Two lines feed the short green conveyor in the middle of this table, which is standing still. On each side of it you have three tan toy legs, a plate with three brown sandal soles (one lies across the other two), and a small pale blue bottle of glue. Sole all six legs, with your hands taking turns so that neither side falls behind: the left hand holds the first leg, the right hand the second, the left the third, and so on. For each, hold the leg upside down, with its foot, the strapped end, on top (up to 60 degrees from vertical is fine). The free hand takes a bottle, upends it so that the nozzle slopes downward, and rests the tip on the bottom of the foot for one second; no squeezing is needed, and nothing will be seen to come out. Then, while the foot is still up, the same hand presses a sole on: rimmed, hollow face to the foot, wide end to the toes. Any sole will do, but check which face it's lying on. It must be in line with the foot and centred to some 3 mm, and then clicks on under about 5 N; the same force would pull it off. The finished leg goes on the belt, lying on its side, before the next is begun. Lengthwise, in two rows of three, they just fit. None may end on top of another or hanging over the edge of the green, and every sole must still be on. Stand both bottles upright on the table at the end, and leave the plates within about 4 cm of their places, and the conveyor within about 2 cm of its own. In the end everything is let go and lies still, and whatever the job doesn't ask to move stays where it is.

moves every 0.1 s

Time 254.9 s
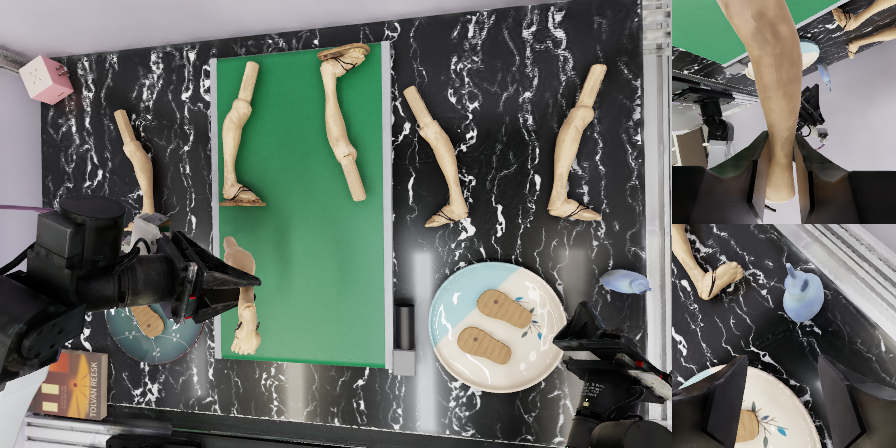C602 R558658216541553574575526439058 L443624229557582500539472588020

R486504487487528521500
R485503487488528520500
R485502488488528520500
R485504488487528520500
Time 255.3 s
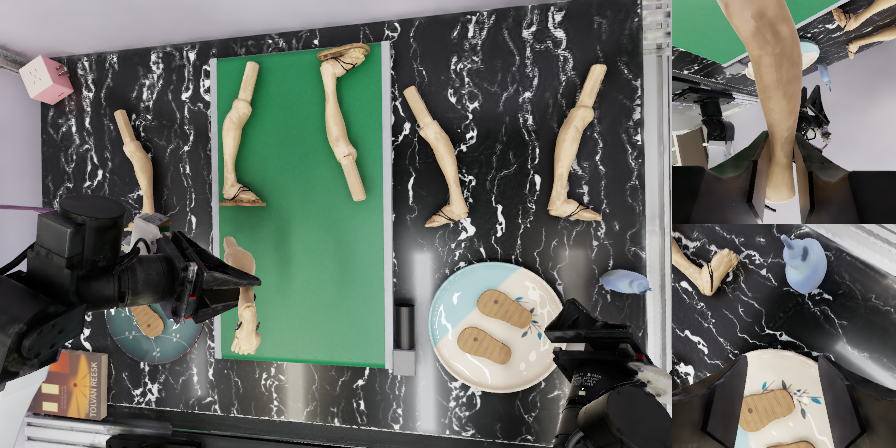C602 R553657216543568560555533423058 L443624229557582500539472588020

R484506487486527520500
R483504488487527519500
R482504488487526519500
R482503488487526518500
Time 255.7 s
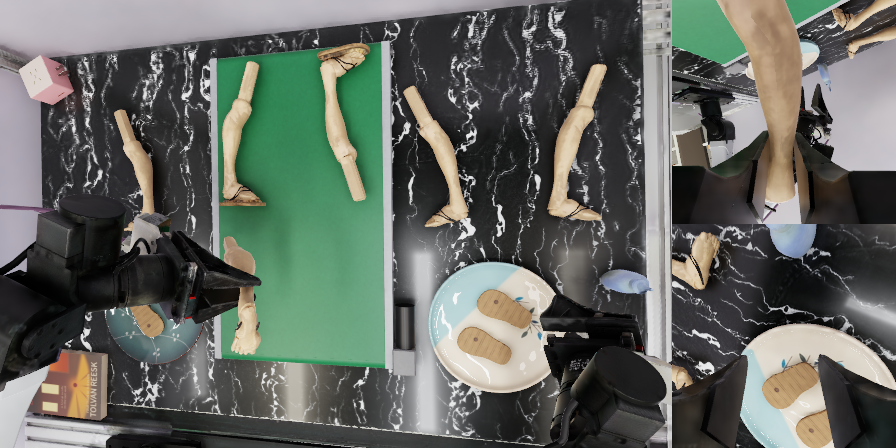C602 R548657216539580546534534412058 L443624229557582500539472588020

R481502488486526518500
R480501488486525518500
R478501488486525519500
R476501488486524520500
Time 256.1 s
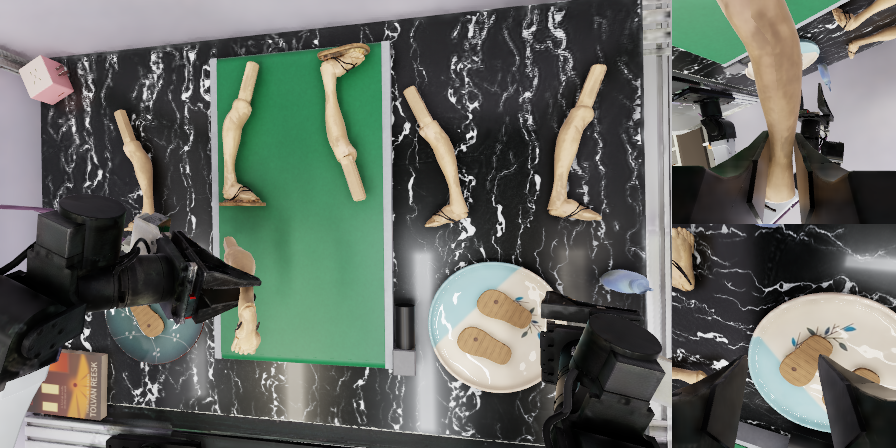C602 R543656216533589530508529405058 L443624229557582500539472588020

R474502488486524520500
R473501488486523520500
R472501488486523520500
R479500487489517515500
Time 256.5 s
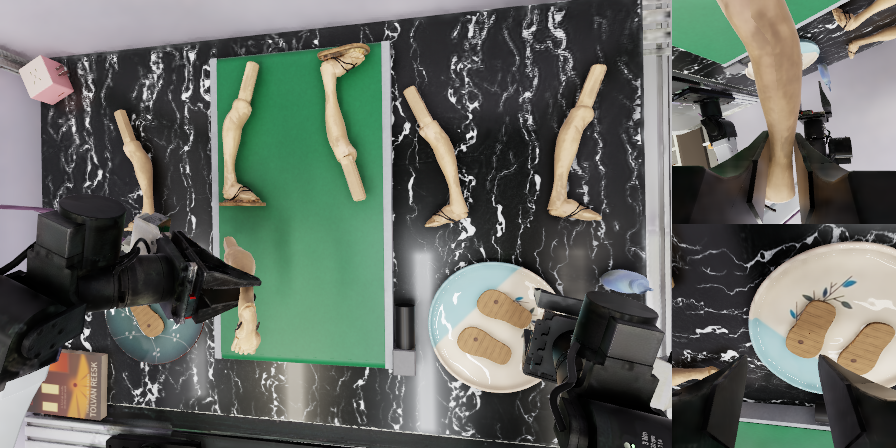C602 R537656217518597516482519404058 L443624229557582500539472588020

R480500488489516514500
R481500488490514512500
R482500491490513512500
R486500491491510509500
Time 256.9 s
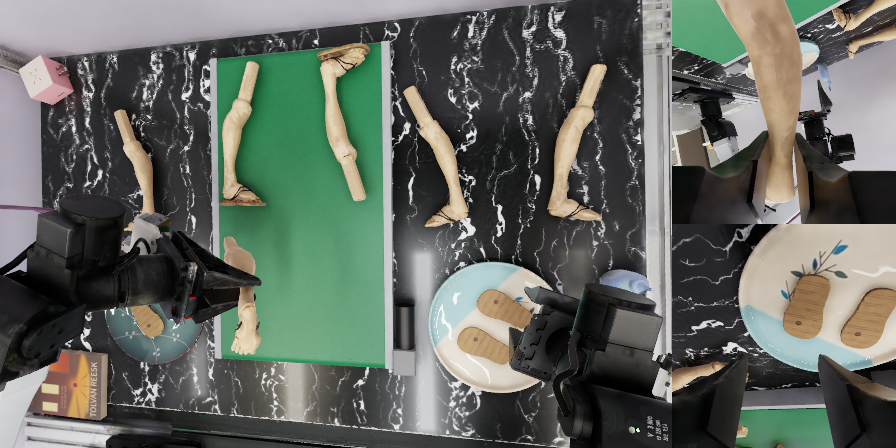C602 R533657217508599510469512406058 L443624229557582500539472588020

R488502490491509507500
R490504491492508506500
R491507491492507506500
R492508491492507505500
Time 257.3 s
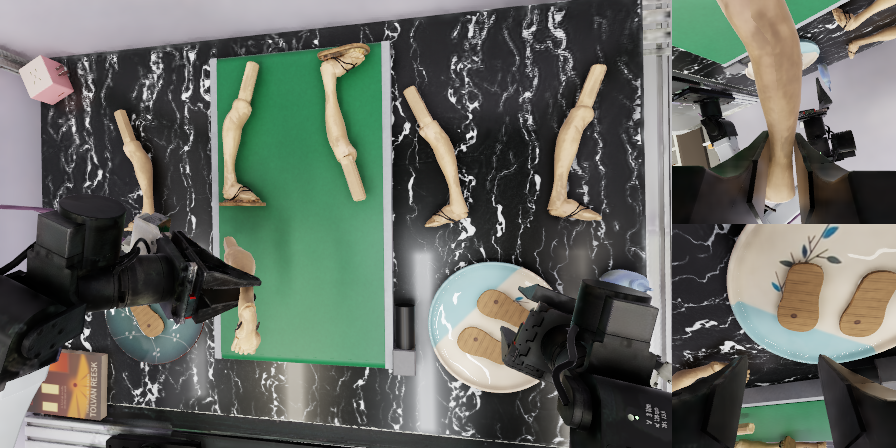C602 R531658217503600507463508408058 L443624229557582500539472588020

R493506491493505504500
R495503491493504502500
R497502490494503501500
R497502490494502501500
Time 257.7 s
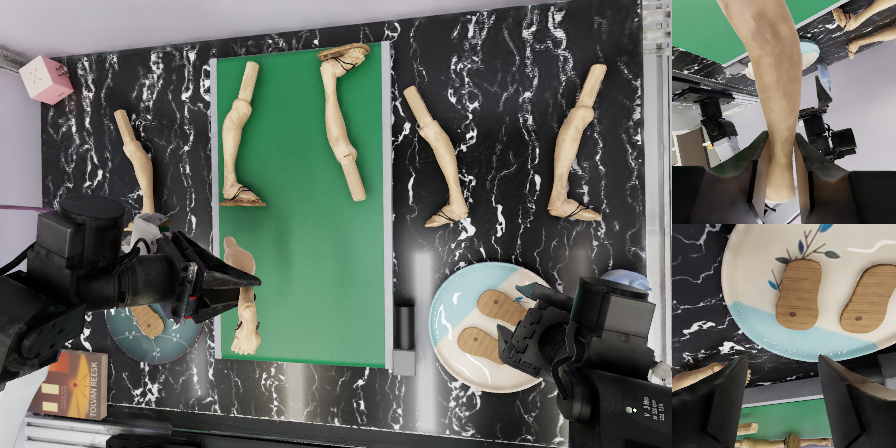C602 R530658217501600506460506408058 L443624229557582500539472588020

R497502490494502501500
R497502490494502501500
R498502491494502500500
R498501493496501500500
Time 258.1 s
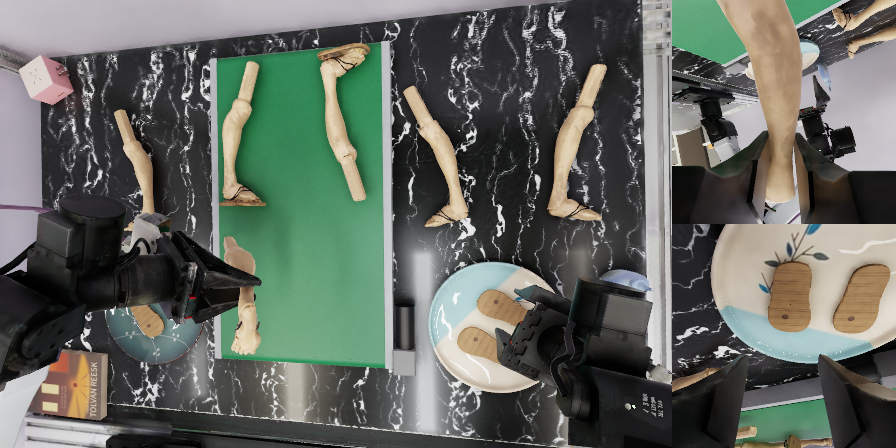C602 R530659215500600503459503409058 L443624229557582500539472588020

R499499496
R500498499
R500498501
R501498502
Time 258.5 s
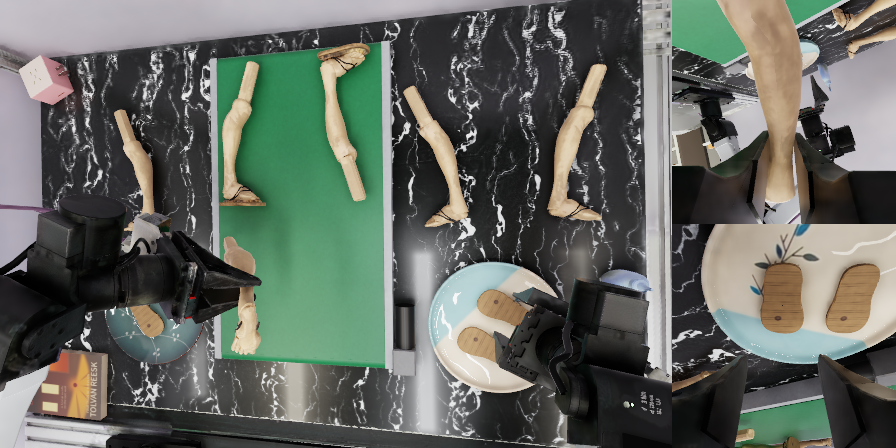C602 R529659214500600500458500409058 L443624229557582500539472588020

R501498502
R502499501
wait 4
R504510498
R507520496
R507520496
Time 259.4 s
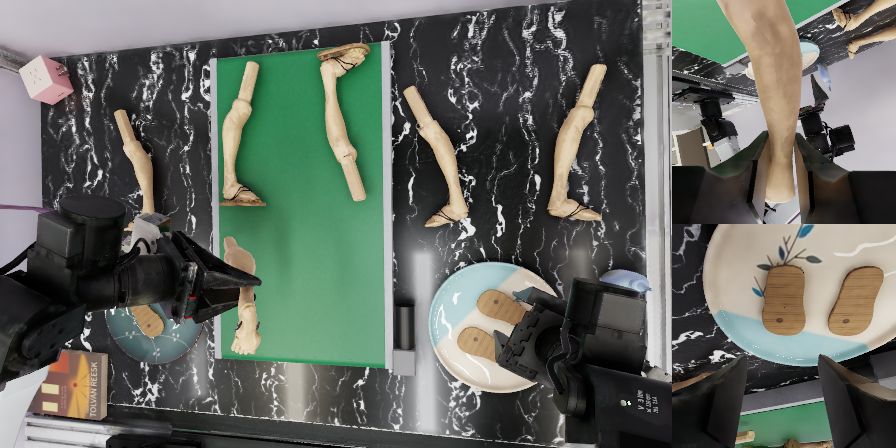C602 R529661214500600501458501409058 L443624229557582500539472588020

R506524495
R506523498
R505526498
R504526498
